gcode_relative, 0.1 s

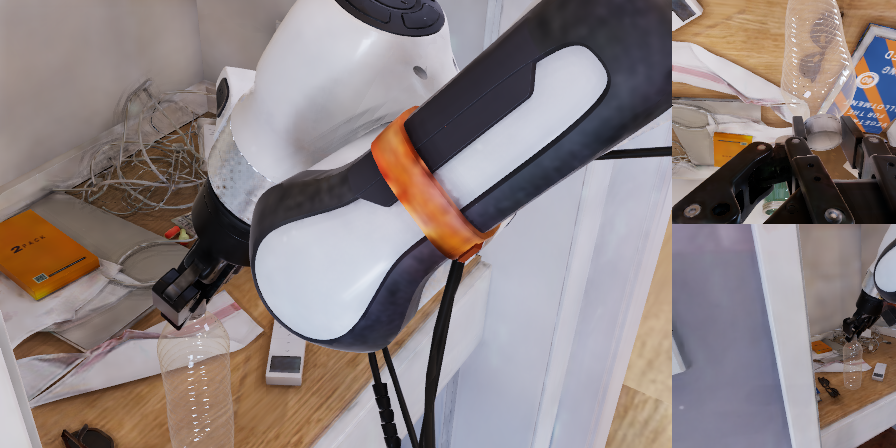R 605 58 247, 50 7 -86, -14 99 0, 31. Camera 175 398 704, 51 -64 -58, -78 -63 0

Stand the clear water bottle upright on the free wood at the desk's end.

G91 G1 X0.1 Y-0.3 Z-0.1 A0.0 B0.0 C0.0 S0.0
